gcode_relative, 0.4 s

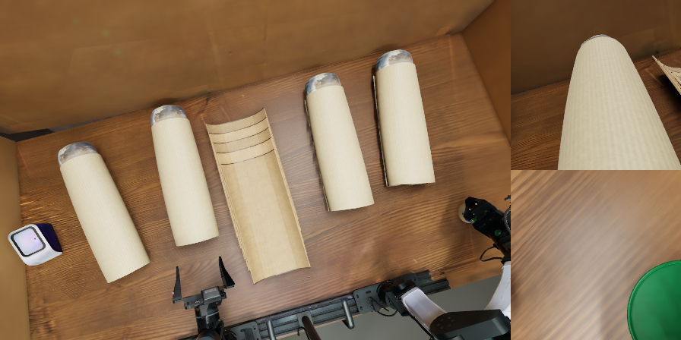R 172 -547 133, 52 -29 -80, -70 -68 -22, 84. L 241 242 186, 100 -6 -5, -7 -96 -27, 103. Camera 313 70 1034, 15 -4 -99, -28 -96 0

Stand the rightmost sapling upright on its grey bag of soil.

T1 G91 G1 X21.0 Y30.9 Z10.3 A8.7 B-9.9 C-9.6 S76.9
